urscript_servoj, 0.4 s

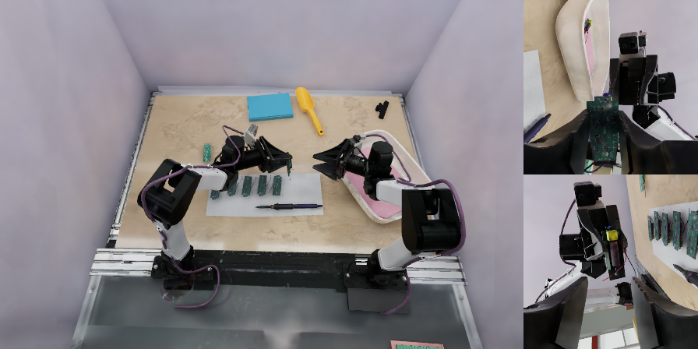R joints 4 90 35 38 -58 81, 325 -117 178, 44 88 -18, -18 -11 -98, 47. L joints -28 103 46 44 35 -81, 340 -17 161, 43 -88 -19, 8 -18 98, 28. Camera -163 24 977, 47 4 -88, 5 -100 -2
servoj([0.0667, 1.5748, 0.6070, 0.6681, -1.0090, 1.4192]) # right
rq_move(120) # right
servoj([-0.4887, 1.8004, 0.8039, 0.7728, 0.6129, -1.4203]) # left
rq_move(173) # left

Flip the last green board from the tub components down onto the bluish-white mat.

servoj([-0.0853, 1.4117, 0.9237, -0.4056, -0.4906, 1.1293]) # right
rq_move(118) # right
servoj([-0.6229, 1.7734, 1.0349, 0.0074, 0.2410, -1.1394]) # left
rq_move(227) # left
